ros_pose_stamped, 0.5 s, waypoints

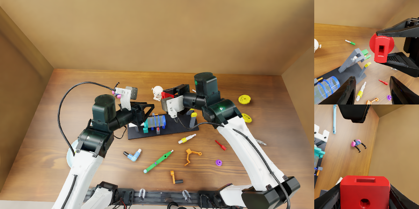R 359 10 338, 42 75 -51, 62 17 77, 49. L 310 84 348, 61 -72 -34, -49 -67 56, 41. Camera 12 40 895, 49 1 -87, 3 -100 0
right_pose: {position: {x: 0.3585, y: 0.0099, z: 0.3382}, orientation: {x: 0.412, y: 0.764, z: 0.497, w: 0.010}}
right_gripper: {position: 0.0492}
left_pose: {position: {x: 0.3100, y: 0.0836, z: 0.3478}, orientation: {x: 0.812, y: -0.096, z: 0.421, w: 0.392}}
left_gripper: {position: 0.0410}

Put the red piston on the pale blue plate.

right_pose: {position: {x: 0.3479, y: 0.0336, z: 0.3302}, orientation: {x: 0.389, y: 0.768, z: 0.507, w: -0.031}}
right_gripper: {position: 0.0367}
left_pose: {position: {x: 0.3098, y: 0.0842, z: 0.3476}, orientation: {x: 0.811, y: -0.098, z: 0.421, w: 0.394}}
left_gripper: {position: 0.0405}
